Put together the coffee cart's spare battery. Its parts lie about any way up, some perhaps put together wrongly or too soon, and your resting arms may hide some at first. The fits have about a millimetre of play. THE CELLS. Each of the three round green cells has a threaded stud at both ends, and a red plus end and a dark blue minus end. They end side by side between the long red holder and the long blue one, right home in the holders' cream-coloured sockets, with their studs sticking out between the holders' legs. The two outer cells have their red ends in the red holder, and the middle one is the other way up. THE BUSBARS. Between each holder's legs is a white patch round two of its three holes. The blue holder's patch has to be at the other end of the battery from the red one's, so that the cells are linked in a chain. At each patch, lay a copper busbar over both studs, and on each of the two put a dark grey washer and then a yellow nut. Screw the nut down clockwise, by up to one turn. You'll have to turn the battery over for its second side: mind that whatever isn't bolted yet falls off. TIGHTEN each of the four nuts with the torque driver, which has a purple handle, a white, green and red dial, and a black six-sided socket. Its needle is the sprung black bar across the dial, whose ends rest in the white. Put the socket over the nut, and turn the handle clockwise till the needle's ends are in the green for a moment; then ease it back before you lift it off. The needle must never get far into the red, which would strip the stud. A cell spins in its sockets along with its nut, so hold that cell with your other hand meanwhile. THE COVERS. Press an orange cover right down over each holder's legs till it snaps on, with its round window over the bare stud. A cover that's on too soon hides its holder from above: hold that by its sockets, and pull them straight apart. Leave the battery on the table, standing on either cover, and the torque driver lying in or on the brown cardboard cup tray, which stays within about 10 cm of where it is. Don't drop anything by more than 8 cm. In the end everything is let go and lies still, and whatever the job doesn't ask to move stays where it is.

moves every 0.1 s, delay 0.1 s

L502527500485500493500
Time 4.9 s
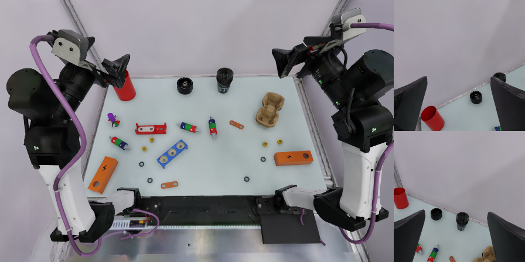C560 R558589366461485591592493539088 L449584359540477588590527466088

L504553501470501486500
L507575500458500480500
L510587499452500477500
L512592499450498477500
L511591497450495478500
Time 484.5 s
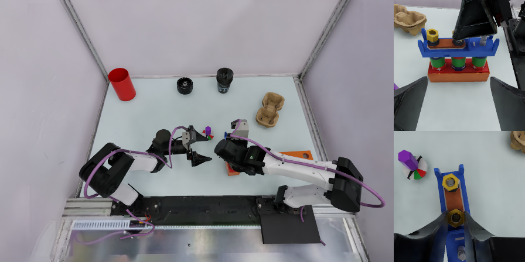C560 R537705355504554584600497497022 L512705349599506512512500401087

hold
hold
R500500500500500500514
R500499500500500500509
R500499500500500500508
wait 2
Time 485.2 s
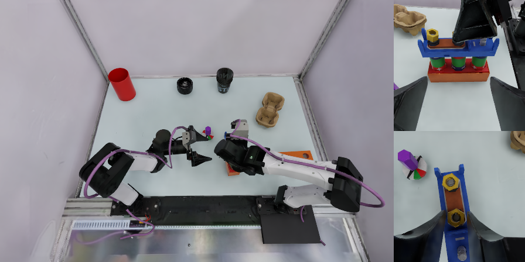C560 R537705355504554584600497497031 L512705349599506512512500401087

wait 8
R502496500499500500500
R503493499499500499500
R505488497498500497500
R507486496498500496500
R506479496498500497500
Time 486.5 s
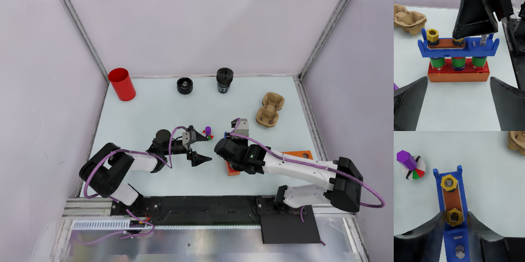C560 R538703355506555583600495496031 L512705349599506512512500401087

R506474497
R498474494494496499500
R491478491490492500500
R481495495475489497506
R473512500463487493506
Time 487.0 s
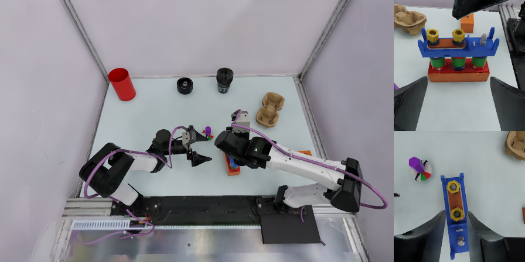C560 R536693354504557582600496498031 L512705349599506512512500401087

R463525514452488494510
R458531519447488497506
R455532529450491504508
R454530535454493510500
R462534533464495512500
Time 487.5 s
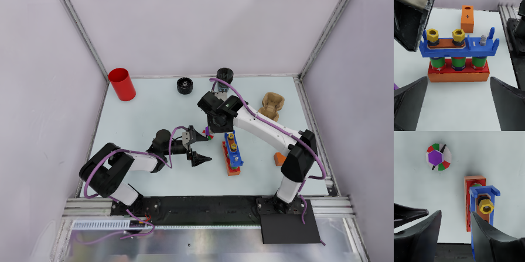C560 R520699370501590543600495507044 L512705349599506512512500401087

R470536531472497513500
R484534515480498509500
R491528506485498506500
R494515498491498504500
R495505496494498503500
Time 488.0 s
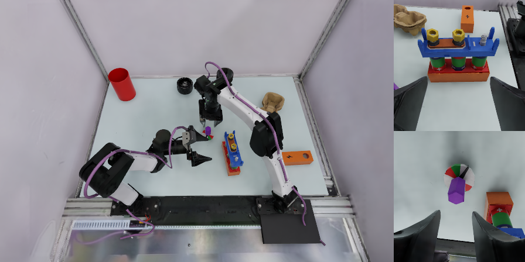C560 R512714384493599516600507505045 L512705349599506512512500401087

R495499496497498503500
R497499496498498502500
R498501496497498501500
R498501496497499501500
R499501496
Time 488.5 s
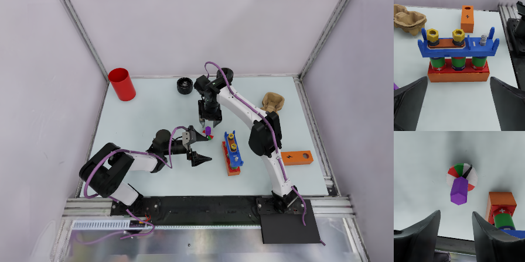C560 R511714383491599513599509506045 L512705349599506512512500401087

R499502497
R500502498
hold
R501502500
hold
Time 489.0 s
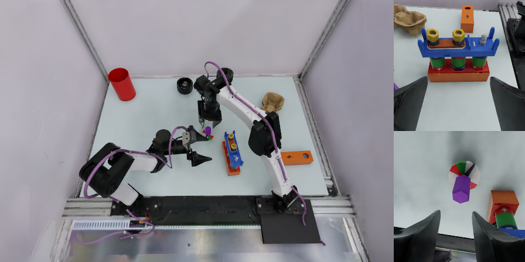C560 R510714383489599511599510507045 L512705349599506512512500401087

R501502500
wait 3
R507507493494500495500
R512514486488501489500
R504521496490501491500
R496522506495501495500
R493515510
R494511508
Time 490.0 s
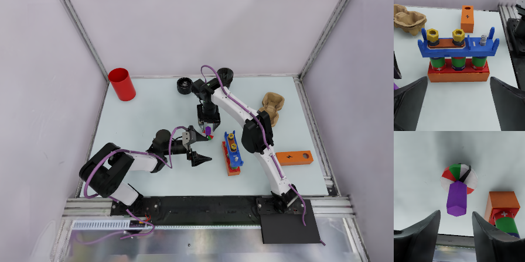C560 R511722383497600502600503506045 L512705349599506512512500401087

R496509506
R498511504
R498510503
R499507502502500500500
R499503502
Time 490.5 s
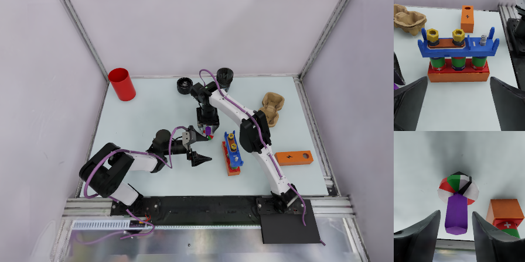C560 R510727383499600500600501506045 L512705349599506512512500401087

R501505500502501500500
R502505499501500499500
R501502500
R500499501502500500500
R500500500
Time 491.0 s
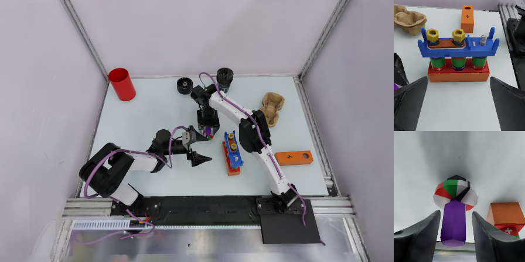C560 R511731382500600498600500506045 L512705349599506512512500401087

R499496501
R499496502
R499496502
R499496501
R499495501
R499495501
R499493502503500501500
R499492502503500501500
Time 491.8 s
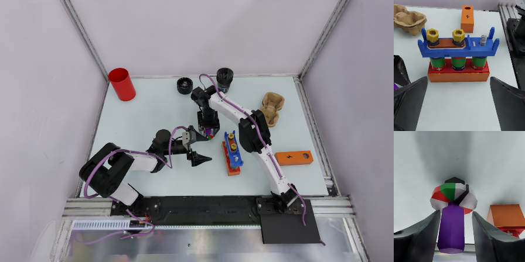C560 R512733381501600497600499506045 L512705349599506512512500401087

R499492501
R498491501
R498492501
R499496500
hold
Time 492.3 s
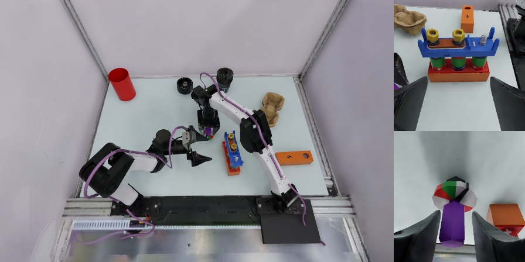C560 R512731382500600500600500506045 L512705349599506512512500401087

hold
R500502499
R500502499
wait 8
R500501500500501500467
R500501500500501500467
R500501500499501500477
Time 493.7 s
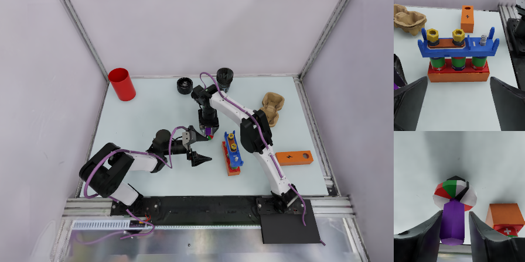C560 R512731382500600500600500506031 L512705349599506512512500401087

R500501500499500500488
R500501500499500500488
R499501500500500500488
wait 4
R501497498499500499490 L509508505504497497476
R503492496498500499490 L518515510508494495475
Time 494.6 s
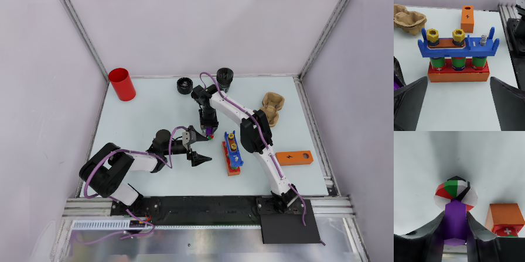C560 R512731382500600500600500506026 L512705350599506512512500401084

R503486497 L524532508505495498465
R502481497499500500490 L525539502502497501482
R502476497500500501490 L523527503503497501488
R503473495501500501490 L524515506504498500500
R504465493502500502490 L526505508506499498500
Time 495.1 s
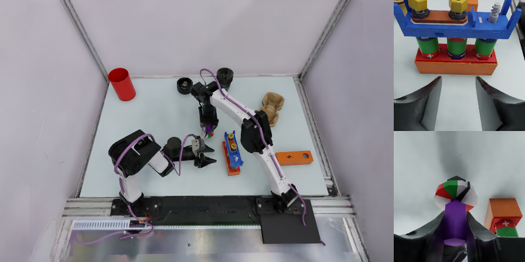C560 R511726383499600501600501506026 L519722349598512514515496401047

R503454493504500504490 L526503507505501498500
R503438494507500507490 L518502504505501498500
R503423494510500509490 L511499503504500498500
R506414491511499510490 L506495503504500498500
R510414486510499510490 L505493503504500498500
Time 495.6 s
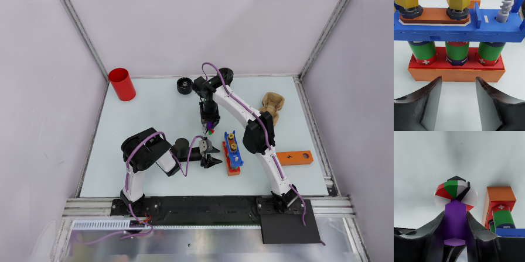C560 R511714382495600506600504506026 L525726350598513514515498401047

R514421483511488509490 L505493502504500498500
R516427482512478508490 L505493502504500498500
R520446480511463503490 L505494501503501498500
R523461478509452499490 L503495501503501498500
R526478475507444494490 L502497501
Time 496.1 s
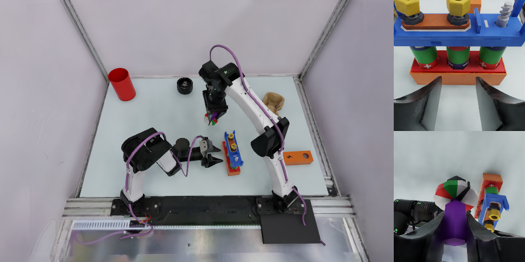C560 R515689378484597517596512525026 L526725351598511515515500401047

R527490472505440491490
R527496471504438489490
R525495472504437490490 L500502500
R522493472505436491490 L500502500
R521493472505435491490
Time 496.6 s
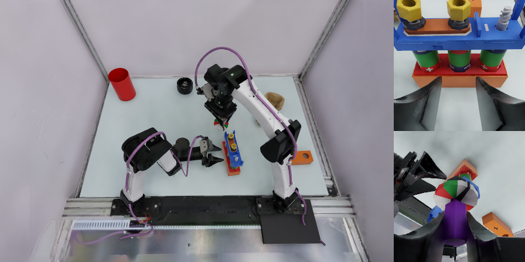C560 R524687371486599510568502573026 L527724351598510515515502401047

R522493472504435491490
R522494474504435491490
R522495474504438491490
R522497473503441491490
R518498477503452493490
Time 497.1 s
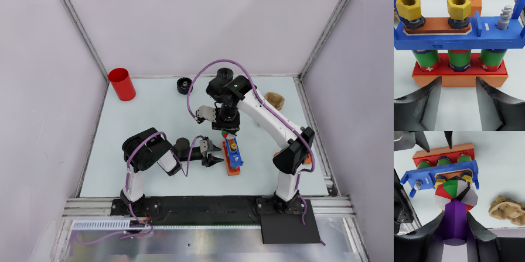C560 R532687359493600504496496600026 L527724351598510515515501401047

R513500481503462496490
R509508487501475496490
R507516491498485496490
R503513496498491497490
R501509499499494499490
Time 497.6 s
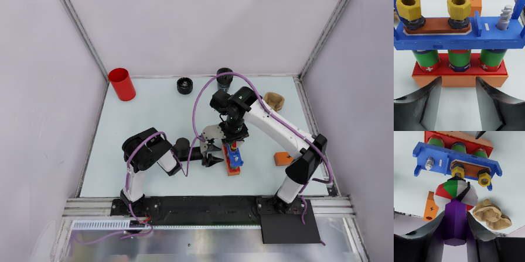C560 R537689352499600501462499592026 L527724351598510515515501401047

R499503500501495500490
R500503500501496500490
R500502499500496500490
R500502498500496500490
R500501498500496500490
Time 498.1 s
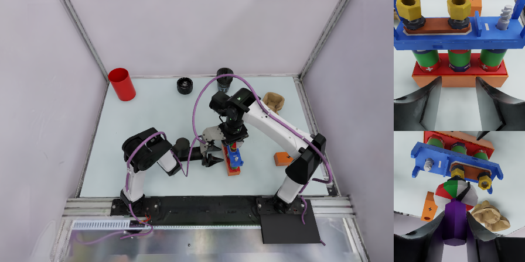C560 R537690352499600501460499591026 L527724351598510515515501401047

hold
R500498499
R500497500
R501498500
hold
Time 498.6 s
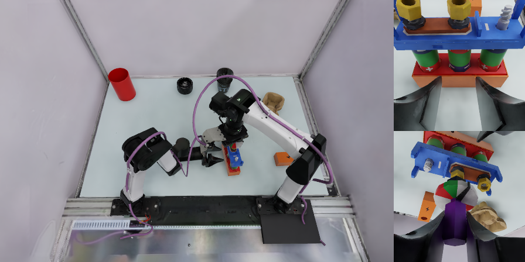C560 R537691352499600501457499590026 L527724351598510515515501401047

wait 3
L504501500
L509503501500499501500
L514503501
L516504501499499500500
L516505501
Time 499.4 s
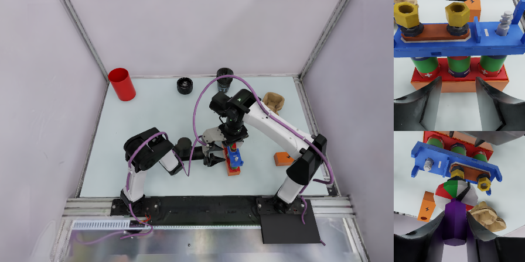C560 R537691352499600501456498590026 L530723351599509514513502401047

L514507503
L514505502498498500500
L513504502
L510506501497498500500
L509504501497498500500
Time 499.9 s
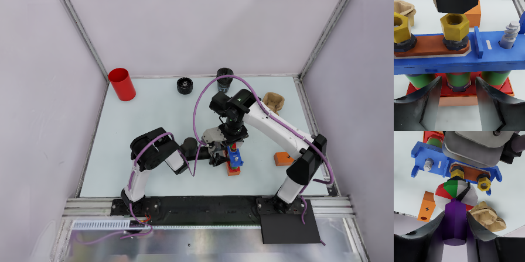C560 R537691352499600501456498590026 L536724352599508513513503401047

L509503501
L510501500498499500500
L509501500
L505503500
L502505500497498501500
